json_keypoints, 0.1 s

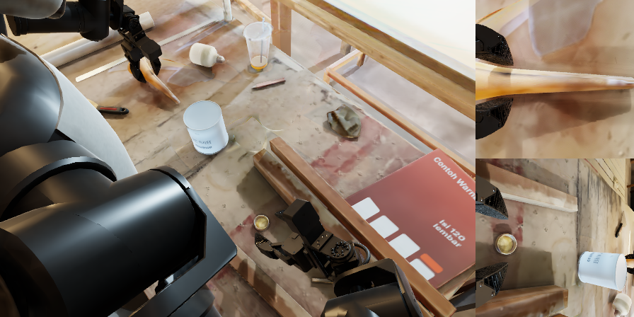R 227 -194 59, 13 79 -60, 99 -17 0, 62. L 466 476 31, 2 10 -99, -98 17 0, 44. Camera 22 -374 769, 37 41 -83, 59 -80 -13
{"right": {"points": [210.9, -288.0, 132.0, 186.5, -186.9, 59.5, 267.0, -200.6, 59.3]}, "left": {"points": [464.1, 464.0, 150.3, 434.4, 481.6, 30.9, 497.7, 470.5, 30.9]}}

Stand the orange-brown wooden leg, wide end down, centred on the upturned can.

{"right": {"points": [211.0, -287.8, 131.9, 186.2, -186.6, 59.5, 267.5, -200.5, 59.2]}, "left": {"points": [465.7, 472.7, 187.4, 457.5, 474.2, 67.3, 477.3, 471.1, 67.5]}}
